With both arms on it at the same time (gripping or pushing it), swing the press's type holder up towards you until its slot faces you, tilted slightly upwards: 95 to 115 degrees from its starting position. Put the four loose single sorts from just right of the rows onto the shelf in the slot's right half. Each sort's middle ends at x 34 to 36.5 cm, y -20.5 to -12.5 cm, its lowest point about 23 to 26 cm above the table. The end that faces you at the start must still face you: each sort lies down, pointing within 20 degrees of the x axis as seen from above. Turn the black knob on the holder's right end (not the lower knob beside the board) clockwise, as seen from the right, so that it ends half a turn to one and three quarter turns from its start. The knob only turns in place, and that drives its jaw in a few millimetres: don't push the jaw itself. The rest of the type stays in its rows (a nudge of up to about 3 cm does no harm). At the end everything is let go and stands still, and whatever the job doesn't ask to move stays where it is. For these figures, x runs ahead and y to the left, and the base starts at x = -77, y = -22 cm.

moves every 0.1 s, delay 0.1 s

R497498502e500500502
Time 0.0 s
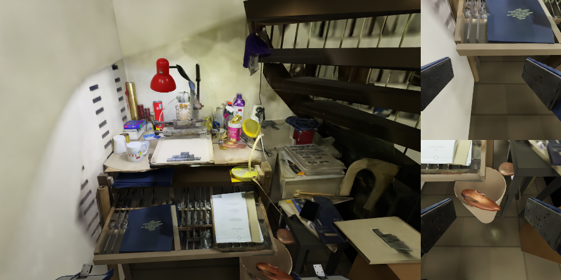C524 R588694370495569572600501506086e598641242 L396689369496565576600502504086e398642238 E500524

R491491507501499500500e502499506
R478483514502497501500e504499514
R467476519502496501500e505498521
R460467523502496501500e505496528
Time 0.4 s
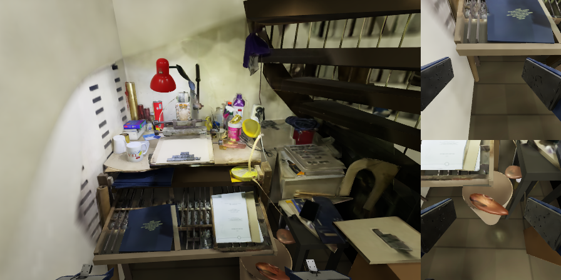C524 R579689373491568573600504508086e598641246 L396689369496565576600502504086e398642238 E500524

R456460524504496501500e506494533
R455455524505496500500e508492536
R456451522505497499500e508489540
R459445519506498498500e509486542
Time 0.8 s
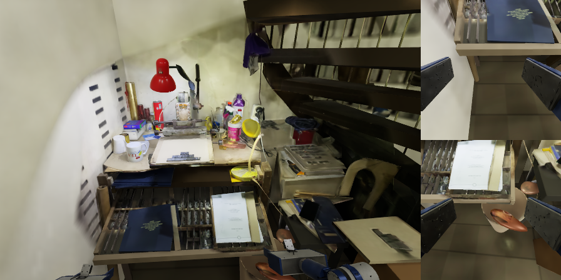C524 R559673382485565575599507514086e600638260 L396689369496565576600502504086e398642238 E500524

R465443516508499497500e510482542
R471442514510500497500e511479541
R477441512512502496500e511476541
R484441509513503496500e511474539
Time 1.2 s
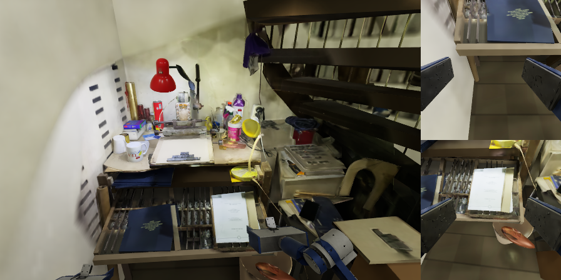C524 R544650388486556582599503514086e603631278 L396689369496565576600502504086e398642238 E500524

R490442507513504497500e511472536
R495445505514504498500e511472532
R499447503515504499500e512472528
R502453501514504500500e510474524
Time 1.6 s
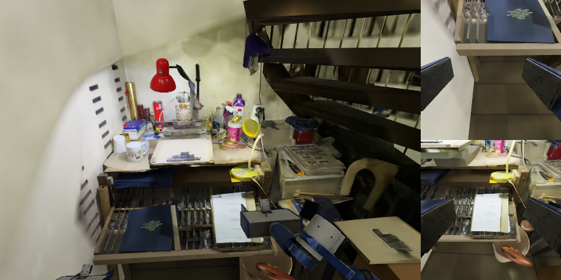C524 R539629390492542590600500509086e606621291 L396689369496565576600502504086e398642238 E500524

R503458500512503500500e508476519
R504466499510503500500e507480515
R503474499508502500500e505485511
R503484499505501500500e504491505
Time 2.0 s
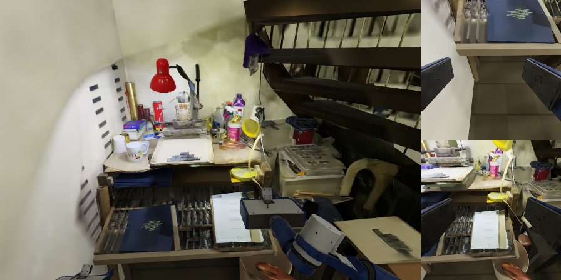C524 R539611390497525597600500503086e609611300 L396689369496565576600502504086e398642238 E500524

R503494500e503497501
R502499500
hold
R502499500
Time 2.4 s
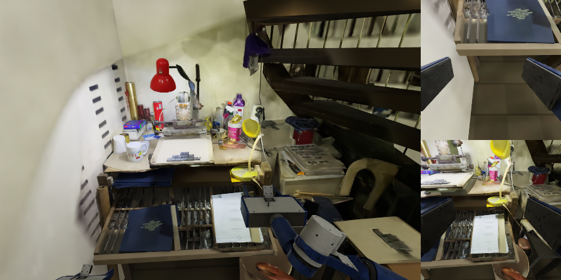C524 R540609389497522598600500503086e610609301 L396689369496565576600502504086e398642238 E500524

R502499500
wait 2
L508496505501501499500e501500504
L530487518503503497500e505500515
L559473534505505495500e510499530
L585456546508508493500e515496543
L603437551511511493500e518492552
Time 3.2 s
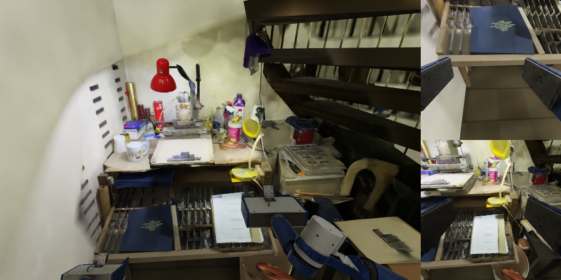C524 R540609389497522598600500503086e610609301 L409684377501562578600498500086e400641244 E500524

L615422548513513494500e521486558
L621409539515514495500e523480561
L618403526516514497500e524474559
L610403513517514499500e524470554
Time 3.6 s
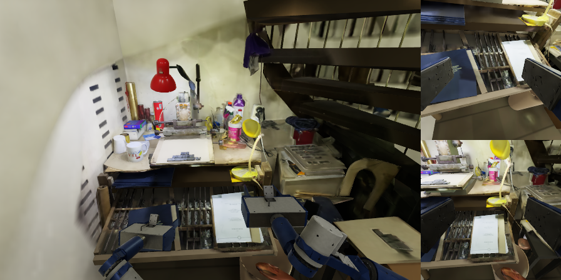C524 R540609389497522598600500503086e610609301 L456654397521547586598490481086e408636268 E500524

L597410502517513500500e522468547
L579424494515511501500e518470538
L557442491512508501500e514475527
L533466493507504501500e509485516
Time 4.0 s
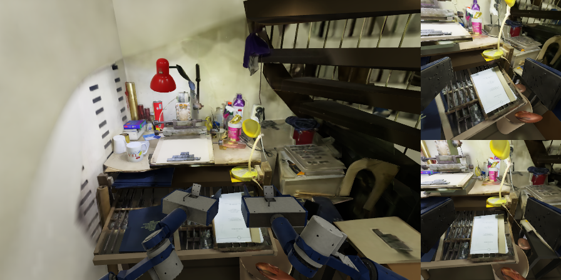C524 R540609389497522598600500503086e610609301 L500615399539524589592497460086e417624288 E500524

L512487497e504493506
L501497500
hold
hold
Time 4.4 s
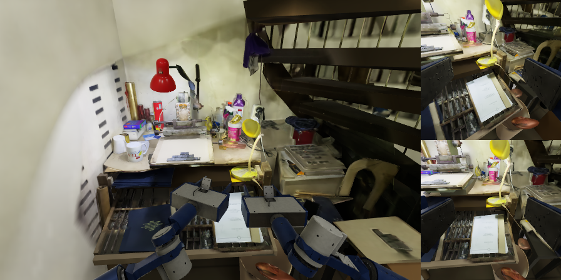C524 R540609389497522598600500503086e610609302 L506609398541521589591500458086e419620292 E500524

hold
B505499502
B510498505
B514497506
B518497508
B519497508
B519497508
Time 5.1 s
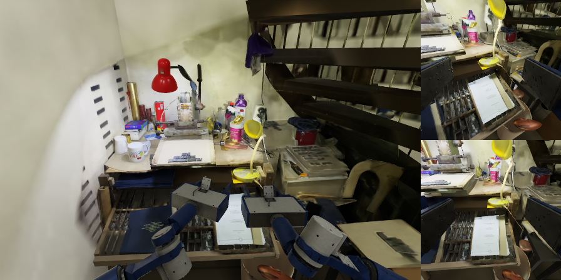C524 R541608387497522598600500503086e611609299 L506609395541521589591500458086e420620289 E500524

B519496508
B519496508
B519496508
B519496509
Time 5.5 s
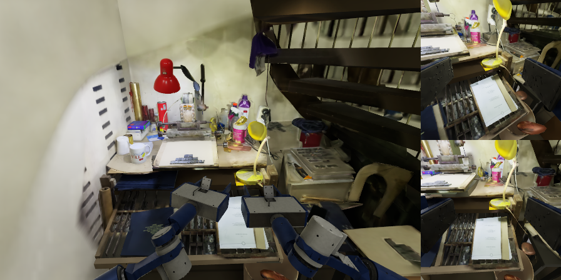C524 R537609386497522598600500503086e607609298 L502610395541521589591500458086e416621288 E500524

B519496509
B519496509
B519497509
B519497508
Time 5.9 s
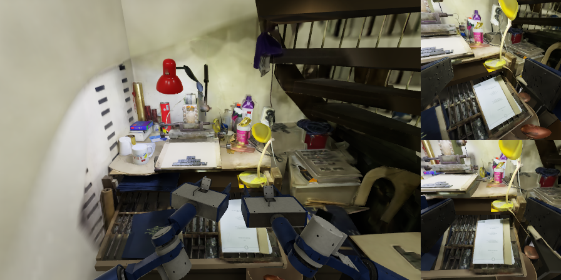C525 R540609388497522598600500503086e611609301 L506609397540521589591500459086e420620290 E500524

B519497508
B519496508
B519496508
B519496508
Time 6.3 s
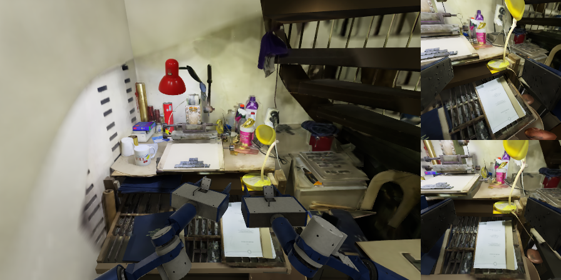C524 R539606390497522598600500503086e609607303 L504607399540521589591500459086e418618292 E500524

B519496508
B519496509
B519496509
B519496508
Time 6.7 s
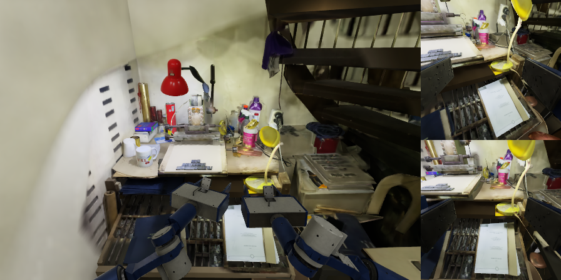C525 R540608389496522598600500504086e612609303 L505609398539521589591500460086e420620290 E500524

B519497508
B519497508
B519497508
B519496509
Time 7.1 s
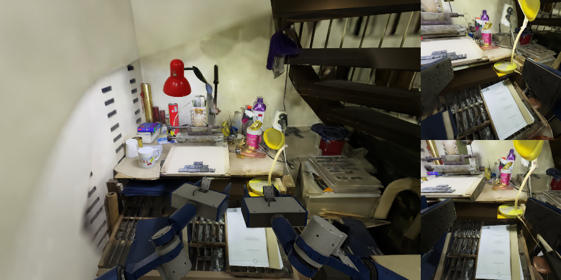C524 R541607388497522598600500503086e612607300 L507608397541521589591500458086e420619290 E500524

B519496509
B519496509
B519496508
B519496508
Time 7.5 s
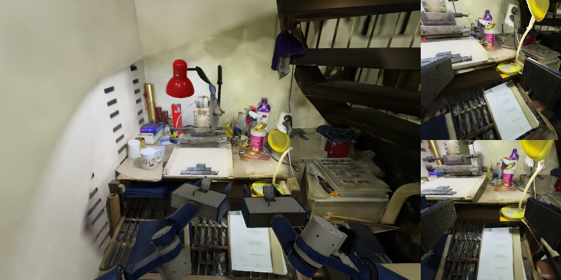C524 R539608387497522598600500503086e610608300 L505609396541521589591500459086e418620289 E500524

B519496508
B519496508
B519496508
B519497508
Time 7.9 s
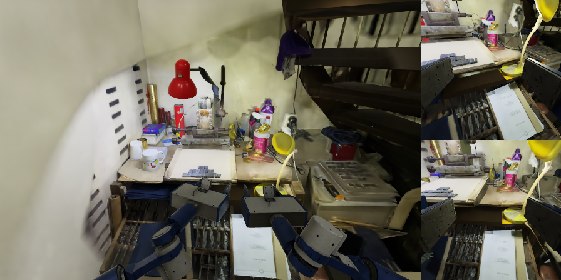C524 R539608391497522598600500503086e609609303 L504609400541521589591500458086e417620293 E500524

B519497509
B519497509
B519496508
B519496508
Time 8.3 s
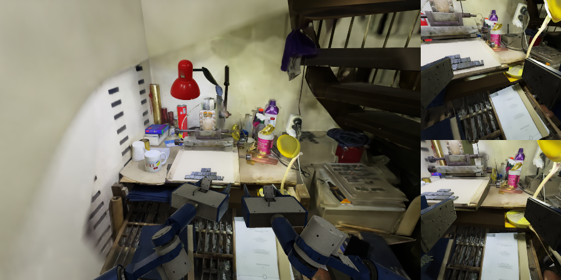C524 R546608392497522598600500503086e617608304 L512609400540521589591500459086e426620293 E500524

B519496508
B519496508
B519496508
B519497509
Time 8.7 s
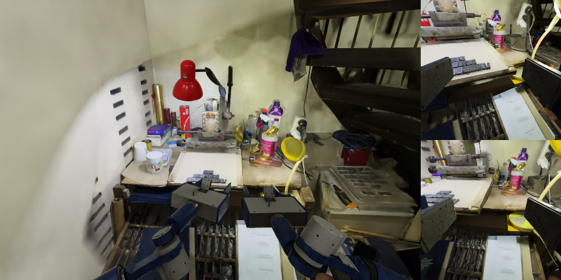C525 R541607388496522598600500504086e612608301 L507608397540521589591500459086e421619289 E500524

B519497509
B519497509
B519497508
B519497508
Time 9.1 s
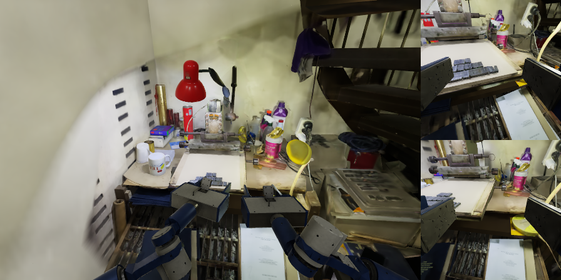C524 R543610385497522598600500503086e614610298 L509611394541521589591500458086e422622287 E500524

B519497508
B519497508
B519497509
B519497509
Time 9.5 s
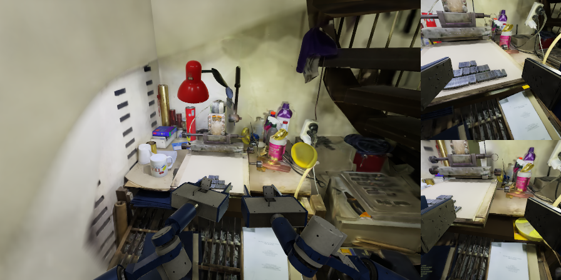C524 R542606387498522598600500502086e612606298 L507606396541521589591500458086e420617290 E500524

B519497508
B519497508
B519498508
B519498508
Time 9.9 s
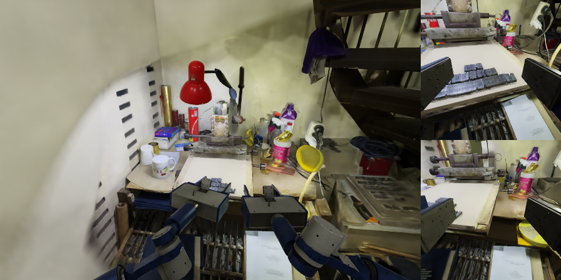C524 R541610393497522598600500503086e612610305 L507611401540521589591500459086e421621294 E500524

B519498509
B519498509
B519498508
B519498508
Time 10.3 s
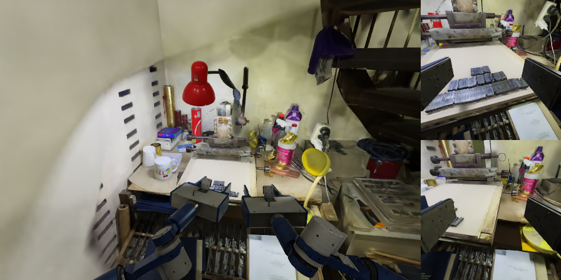C524 R541612392498522598600500502086e611613304 L507613401541521589591500458086e419624295 E500524

B519498508
B519497508
B519497509
B520497509
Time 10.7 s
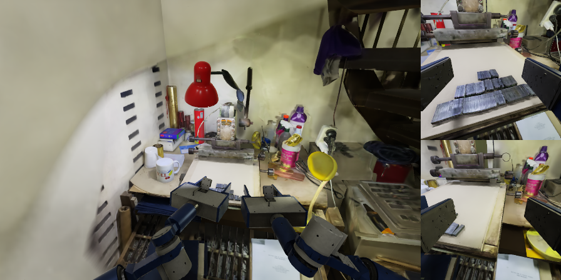C524 R541602391497522598600500503086e612603303 L506603400541521589591500458086e420614293 E500524

B520498509
B520498508
B519498508
B519498508
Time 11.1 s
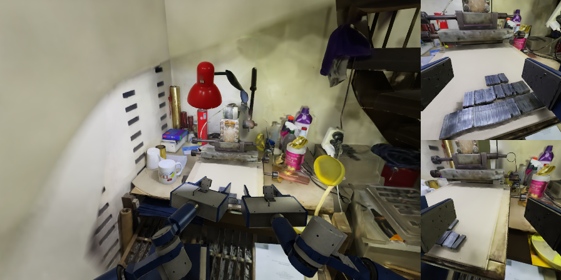C524 R541610390496522598600500504086e612611303 L506611399540521589591500459086e420622291 E500524

B519498508
B519498508
B519498508
B519498509
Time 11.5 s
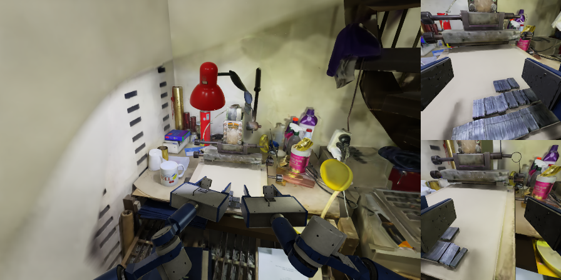C524 R539609389497522598600500503086e610610302 L505610398540521589591500459086e419621291 E500524

B519498509
B519498509
B519497508
B519497508
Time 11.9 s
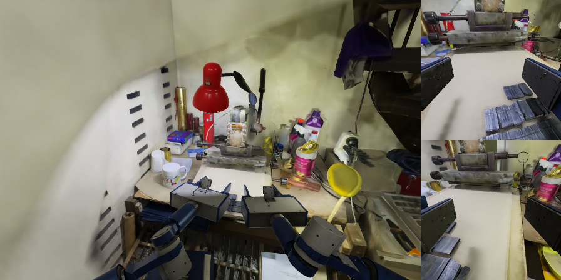C525 R542611391497522598600500503086e612611303 L507612400541521589591500458086e421623294 E500524

B520497508
B520498508
B520498508
B519498508
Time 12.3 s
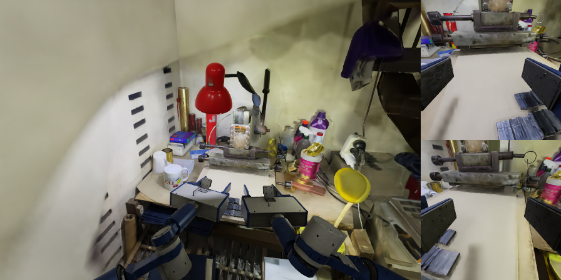C525 R542609389497522598600500504086e613610301 L507610397540521589591500459086e422621290 E500524

B519498509
B519498509
B519498509
B519497508
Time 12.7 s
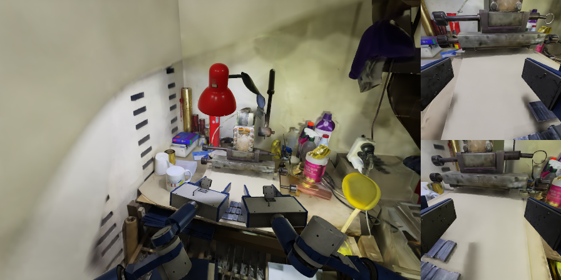C524 R542608391497522598600500503086e613609302 L508609399541521589591500458086e421620293 E500524

B519497508
B519497508
B520498508
B520498508
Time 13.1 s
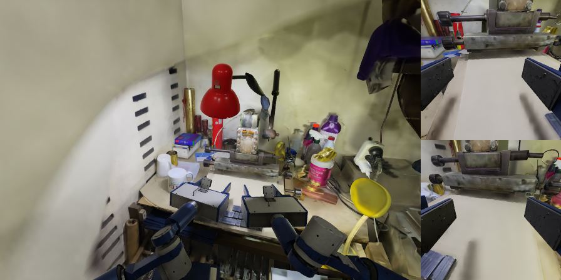C525 R539615386498522598600500502086e609615298 L505616395542521588590500457086e417627290 E500524

B515499506
B510499504
hold
hold
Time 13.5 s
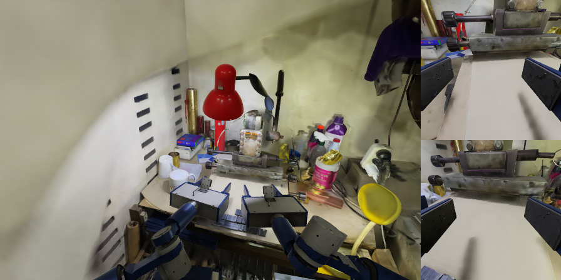C524 R544606389497522598600500503086e615606301 L509606397541521589591500459086e423617291 E500524

hold
hold
hold
R503502503500500500460 L503502503500500500460
R505504506500500500460 L506504507500501500460
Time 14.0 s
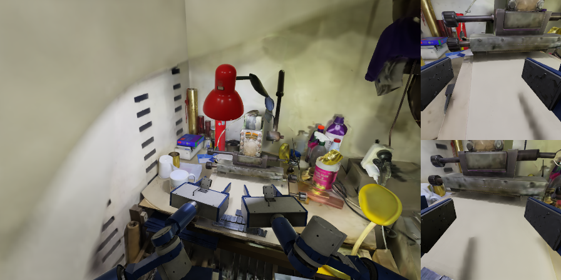C524 R544605389497521598600500503076e615606301 L509607398540521589591500459076e423617291 E500524

R511509512500501500460 L511507513500501500460
R515512517501501500460 L515510518500501500460e522497496
R518514519501502500464 L518511520500501499464e526495496
R520515520500502500480 L519512521500501499480
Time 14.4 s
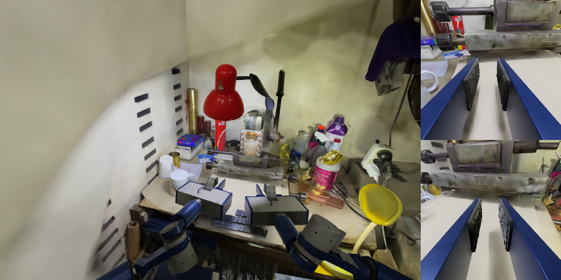C524 R547609393497521598600500503020e618606300 L512609403541521589591500458021e428616291 E500524

R518513520 L517512521
R516511519 L516508520501502500500
R512507517 L512505517
R509504515 L508500516
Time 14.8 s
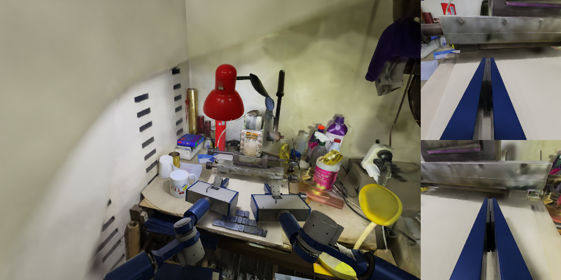C524 R554614402499521598600500501000e621605299 L519616412543521588590499456000e436610293 E500524

R506501514 L506499515
R505500514 L505499514
R504499513 L505499512
R504499512 L505497511
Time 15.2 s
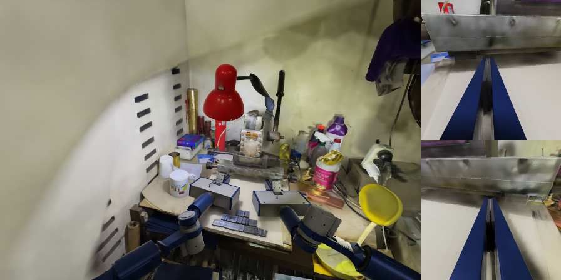C524 R558615409499521598600500501000e622604300 L522616419543521588590500456000e441603296 E500524

R502496507 L503494507
R501493502 L501492502
R499489498 L499489498
R499487496 L498487496
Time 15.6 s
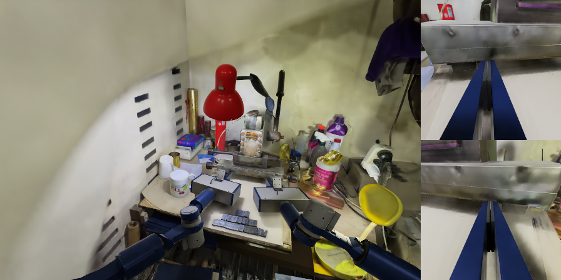C524 R558614411499522598600501500000e622602301 L523614421543521588590500456000e443600298 E500524

R498489494 L498489493
R497490492 L497491491
R496490490 L497492490
R497490490 L497491490
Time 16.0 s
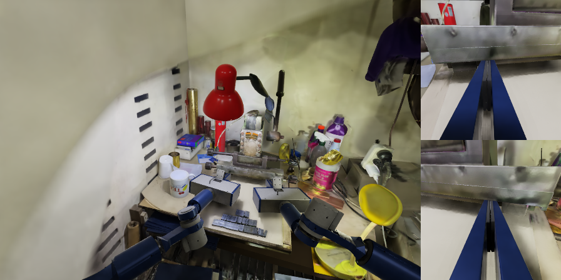C524 R557613407499524597600501500000e622601301 L522613418543523587590499456000e440603297 E500524

R497490490 L497491490
R497490491 L497490490
R497489491 L496489490
R496488491 L497488491
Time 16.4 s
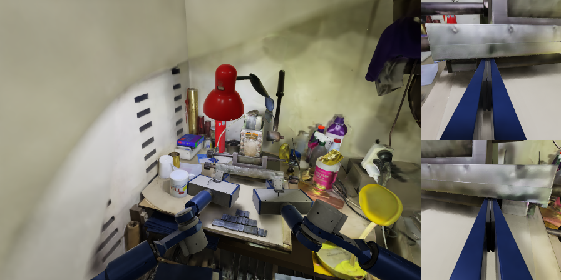C524 R556610403499524597600501500000e623601301 L520610414543523587590499456000e437607296 E500524

R497487492 L497488492
R498487493 L497487492
R498487494 L498487493
R498486494 L498487494
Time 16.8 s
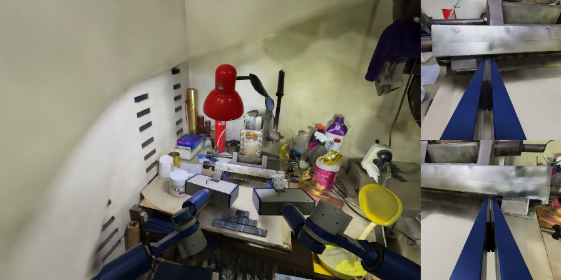C524 R555607399499524597600501501000e623601302 L519607410543523587590499456000e435608295 E500524

R499489496 L499489495
R499492498 L499491497
R500494500 L500493499
R500495501 L501495500e504501497
